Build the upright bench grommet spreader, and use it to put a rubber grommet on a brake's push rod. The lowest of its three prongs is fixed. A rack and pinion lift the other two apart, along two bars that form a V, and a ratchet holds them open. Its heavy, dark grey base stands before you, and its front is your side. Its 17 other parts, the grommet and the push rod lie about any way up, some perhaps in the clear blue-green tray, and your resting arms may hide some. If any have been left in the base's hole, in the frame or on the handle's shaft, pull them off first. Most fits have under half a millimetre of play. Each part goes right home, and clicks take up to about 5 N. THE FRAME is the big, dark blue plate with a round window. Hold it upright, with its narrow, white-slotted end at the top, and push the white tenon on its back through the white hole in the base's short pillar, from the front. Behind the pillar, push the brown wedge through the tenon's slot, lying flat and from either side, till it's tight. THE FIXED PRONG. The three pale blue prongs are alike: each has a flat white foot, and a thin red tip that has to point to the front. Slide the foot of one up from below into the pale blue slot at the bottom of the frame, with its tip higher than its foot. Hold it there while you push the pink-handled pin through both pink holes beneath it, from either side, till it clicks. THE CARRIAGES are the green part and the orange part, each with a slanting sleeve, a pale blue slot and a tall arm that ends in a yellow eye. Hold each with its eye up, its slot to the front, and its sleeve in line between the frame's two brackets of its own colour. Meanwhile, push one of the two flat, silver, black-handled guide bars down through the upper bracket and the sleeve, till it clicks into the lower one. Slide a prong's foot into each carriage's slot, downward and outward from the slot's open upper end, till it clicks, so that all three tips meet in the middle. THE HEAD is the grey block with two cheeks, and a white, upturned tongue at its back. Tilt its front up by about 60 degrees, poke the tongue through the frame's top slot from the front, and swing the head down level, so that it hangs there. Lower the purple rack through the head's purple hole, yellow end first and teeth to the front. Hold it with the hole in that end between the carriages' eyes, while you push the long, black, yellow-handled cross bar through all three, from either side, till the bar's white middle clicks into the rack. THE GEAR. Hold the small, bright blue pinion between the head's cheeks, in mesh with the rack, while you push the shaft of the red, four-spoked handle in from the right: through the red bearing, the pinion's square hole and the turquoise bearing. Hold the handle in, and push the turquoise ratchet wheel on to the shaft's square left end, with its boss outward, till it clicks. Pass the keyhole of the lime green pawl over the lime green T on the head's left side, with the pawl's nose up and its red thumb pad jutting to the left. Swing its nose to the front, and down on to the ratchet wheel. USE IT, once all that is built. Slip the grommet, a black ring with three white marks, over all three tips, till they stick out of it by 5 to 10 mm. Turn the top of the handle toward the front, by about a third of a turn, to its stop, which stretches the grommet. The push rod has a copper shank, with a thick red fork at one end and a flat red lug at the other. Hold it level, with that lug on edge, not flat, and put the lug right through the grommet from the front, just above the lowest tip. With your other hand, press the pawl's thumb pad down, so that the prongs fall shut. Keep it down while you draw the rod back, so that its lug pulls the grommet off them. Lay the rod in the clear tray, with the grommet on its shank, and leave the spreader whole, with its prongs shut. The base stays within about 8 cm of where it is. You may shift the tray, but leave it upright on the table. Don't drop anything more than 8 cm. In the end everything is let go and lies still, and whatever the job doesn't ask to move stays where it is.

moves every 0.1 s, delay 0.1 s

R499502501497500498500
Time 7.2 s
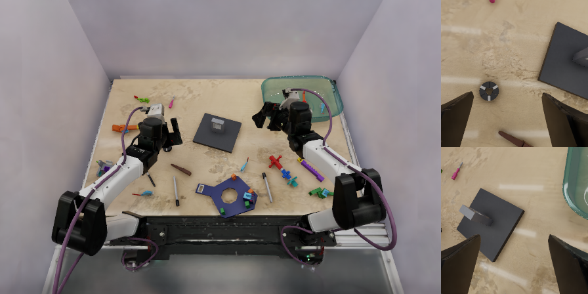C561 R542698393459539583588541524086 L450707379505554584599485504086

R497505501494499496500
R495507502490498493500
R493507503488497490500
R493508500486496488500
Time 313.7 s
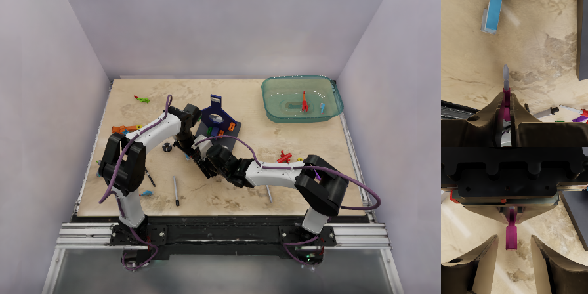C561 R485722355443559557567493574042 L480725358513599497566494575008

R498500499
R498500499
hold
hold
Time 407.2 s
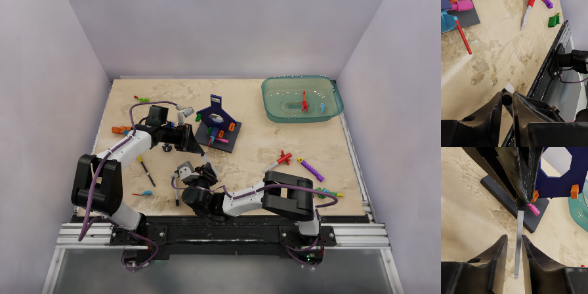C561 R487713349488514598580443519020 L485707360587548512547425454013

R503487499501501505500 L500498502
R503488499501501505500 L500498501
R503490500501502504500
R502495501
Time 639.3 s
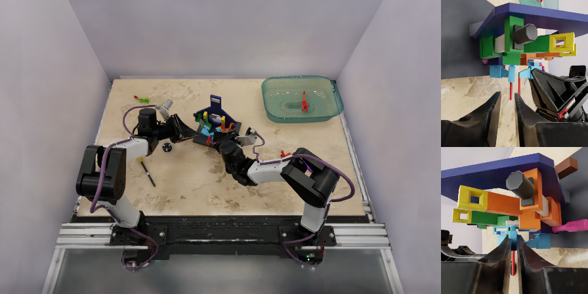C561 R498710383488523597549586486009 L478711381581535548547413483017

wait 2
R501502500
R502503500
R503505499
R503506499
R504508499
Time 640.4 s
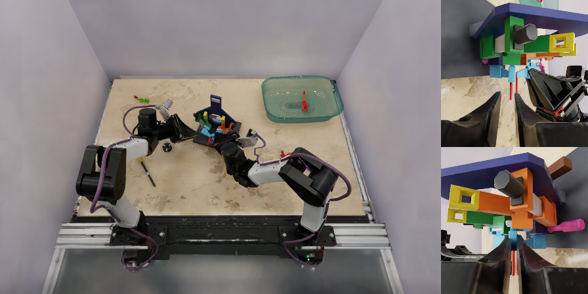C561 R499711382488522597548587486009 L478711381581535548547413483017

R506512499498501497492
R507514499498501496492
R507516498497501496492
R507515499497501496492
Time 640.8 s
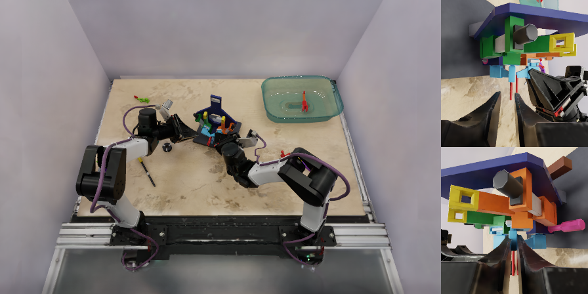C561 R499711382487521597547587487009 L478711381581535548547413483017

R507515499497501495492
R507515499496501495492
R507515499496501495492
R507515499496501495492
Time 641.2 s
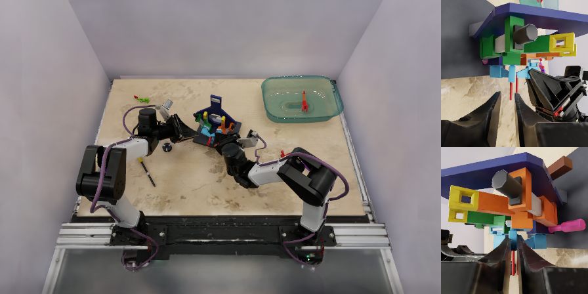C561 R499711382487520597547588488009 L478711381581535548547413483017

R507515498496501495492
R507515498496501495492
R506514498497501495492
R503507499498501497492
R503507499498501497492
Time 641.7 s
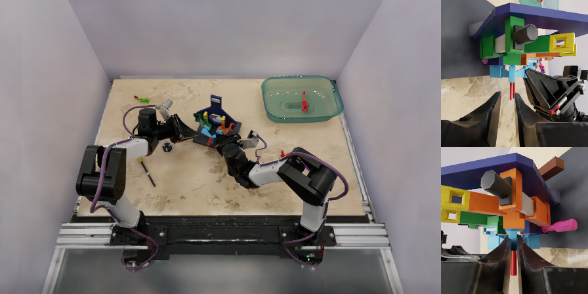C561 R501713382488522597548587486008 L478711381581535548547413483017

R503507499498501497492
R502506499498501497492
R502505500
R502505500
R502505500
R502505500
R502505499
R502505499
R502505499
R502505499
R502505499
R502505499
R501503499499500499492 L489498494501500501500
R500502499 L479495488502499502500
R500502499500500499514 L467499480504499507500
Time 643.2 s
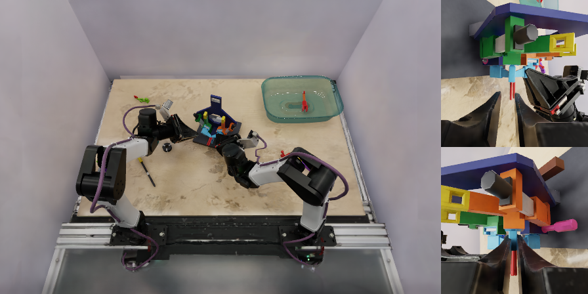C561 R500713382488522597548586486008 L477711381581535548547414484017

R501502499500500499509 L459503474507498512500
R501502499500500499507 L464506475508500513500
R499497494 L466515473508501516500
R500495489 L465522472507501518500
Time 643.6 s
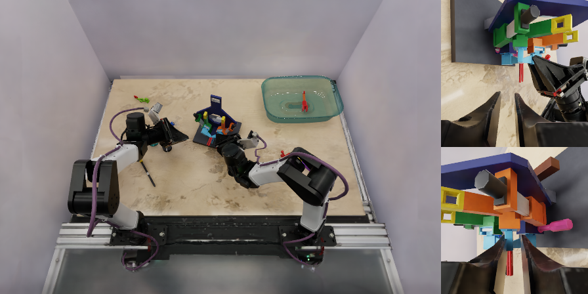C561 R501714382489524596550585485018 L467710376576538553555419479017

R500495487 L467523474505500517500
R501494483 L464523475506499519500
R501492479 L462523476507499521500
R501492478 L464523477506499519500
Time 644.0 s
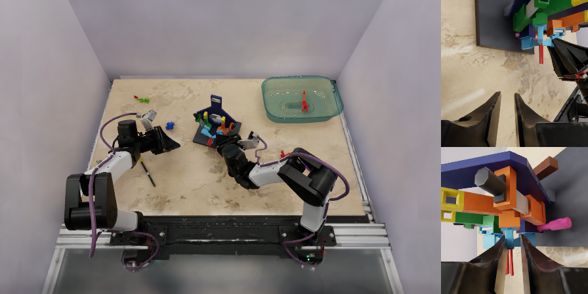C561 R501714381489524597549586485018 L458714370570545556566430474017

R500491477 L460523476505499520507
R500492478 L459523476504500521507
R500492478 L460523477503500520505
R499493482 L458521476502500520500
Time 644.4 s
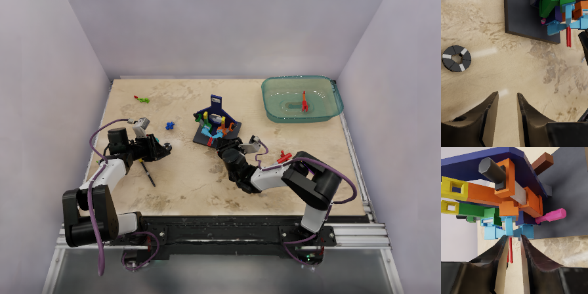C561 R503715376491525596552584483017 L447718364560552561578444471024

R493482490503498506500 L457520475501500520500
R484463499507497513500 L454519474501499520500
R481458501509497516500 L454517473500499519507
R480456501510497517500 L454515472499499518507
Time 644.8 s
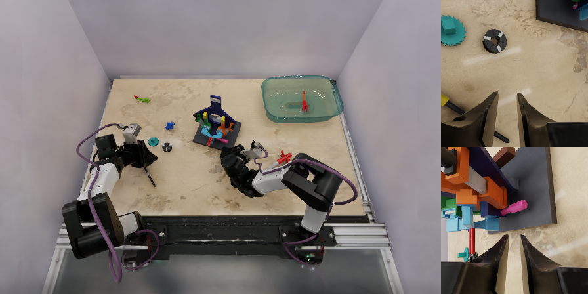C561 R508723372495533594562575477017 L434721360549558565587460471025

R479454502510497518500 L455513472499500517505
R480456502510497518500 L469511477498501513500
R483461503509498516500 L470506478499501512500
R486470504507498514500 L468502479499501512500
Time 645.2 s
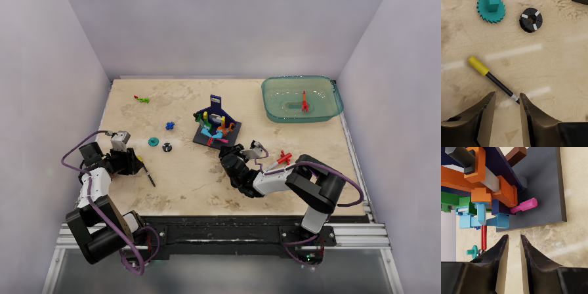C561 R506718371492530595558579480017 L421723355537564567593473474030

R489480504505499510500 L459499477500499513500
R491486504504499508500 L468497483500499510500
R493489503503499506500 L470493483500500511500
R494493502502499504500 L470492481500500511500
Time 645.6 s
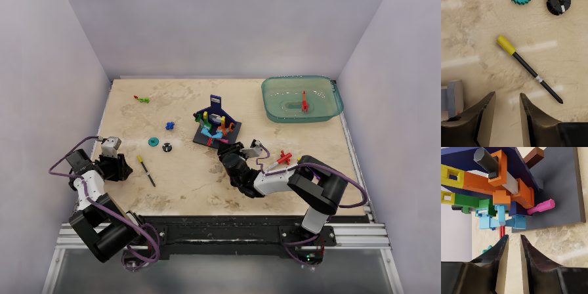C561 R504713372490525596552584484017 L410724349528567568596482477030

R496497501 L473492483500500509500
R498501500 L471492481500499509500
R499504500 L477493482499501508500
R501505499 L478493482499500507500
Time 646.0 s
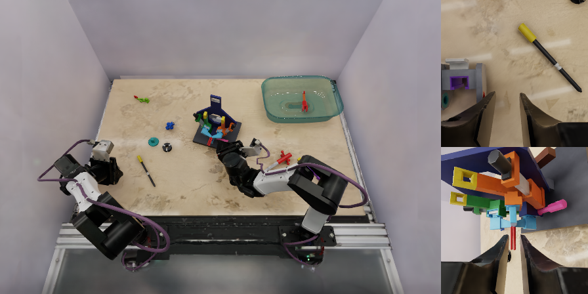C561 R502711372489523597548586486017 L402722345521569569598491480030

R501505499 L485494486499500505500
R501505499 L489497489499501503500
R501505500 L491499490499501503500
R501505500 L489500490
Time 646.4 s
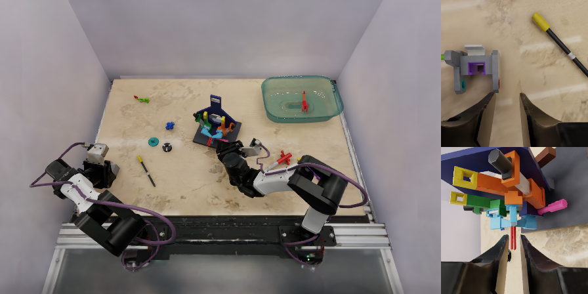C561 R502711372488523597548586486017 L396722342516570570598497481030

R501504500 L489500491499499502500
R501504500 L492500492
R501504500 L495501495
R501504500 L497504498499500500500
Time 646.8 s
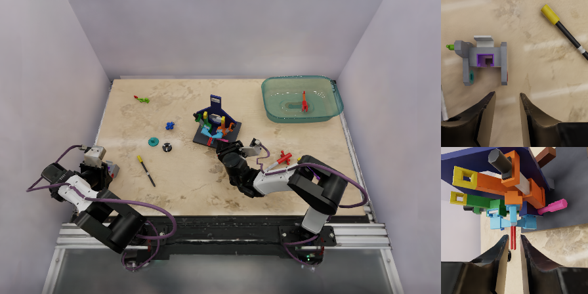C561 R502711372488523597549586486017 L393722340513570570598500482030

R501504500 L499506500
R501503500 L499506500
L499505499
L501505498
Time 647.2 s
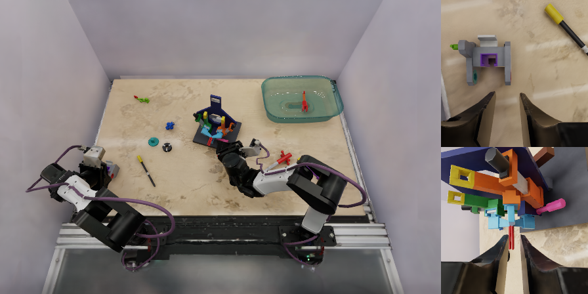C561 R502712372488523597549586485017 L392722340512570570598501482030

L502506497
L502506497
L503506496
L503505496
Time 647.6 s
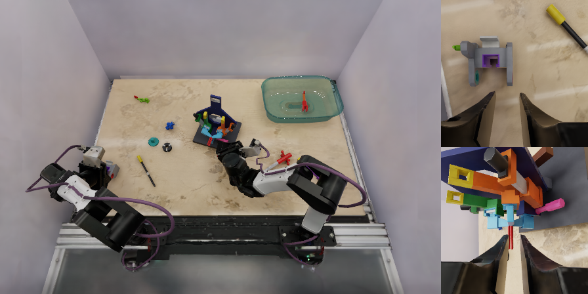C561 R502712372489523597549586485017 L392723340512570570598502482030

L503504497
L502503497
L502503498
L502502498
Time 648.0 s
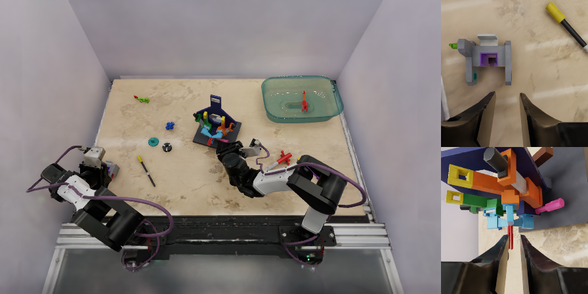C561 R502712372489523597549586485017 L392723340512571570598501482030

L502501498
hold
hold
hold
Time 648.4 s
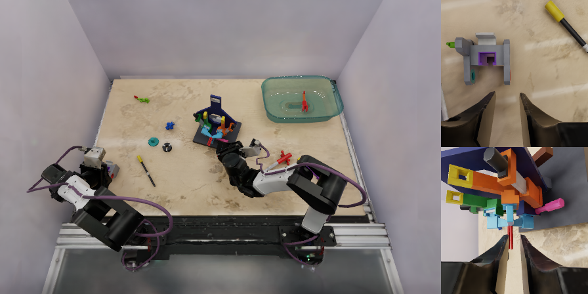C561 R502712372489523597549586485017 L393724340513571569598500482030

hold
hold
hold
hold
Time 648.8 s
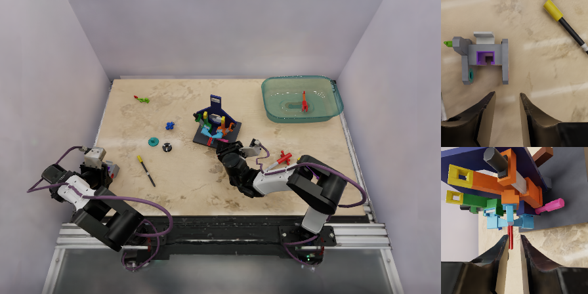C561 R502712372489523597549586485017 L393724339513571569598499482030

hold
L499502503
L499506504
L498509506
L497511507
L497509508
L497507508
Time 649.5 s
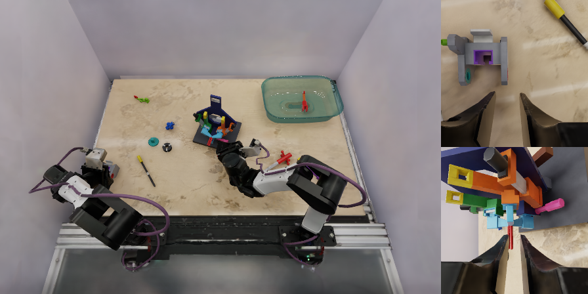C561 R502712372489523597550586485017 L393727339514572568598499482030

L497505508
L497505507
L498505507
L498505507501499501500
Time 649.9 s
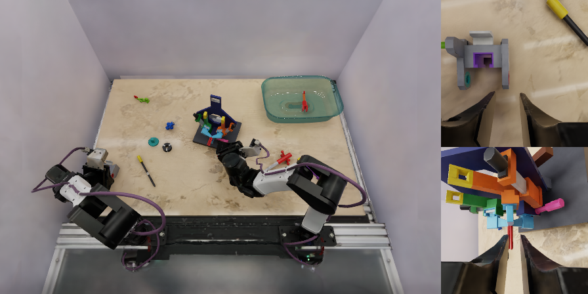C561 R502712372489523597550586485017 L393728340513571569598499481030

L498505507501499501495
L498505507501499501495
L498505507501499501494
L499505507
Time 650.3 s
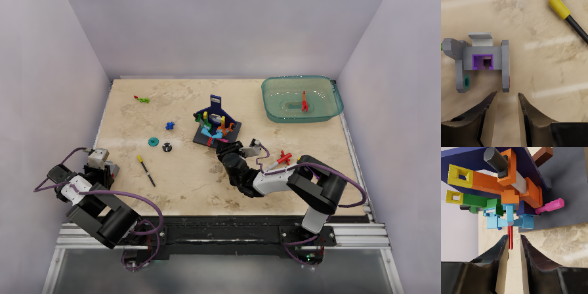C561 R502712372489523597550586485017 L393730341513571569598500481026

L499504507
L499504508
L498504508501499500495
L498505508501499500495
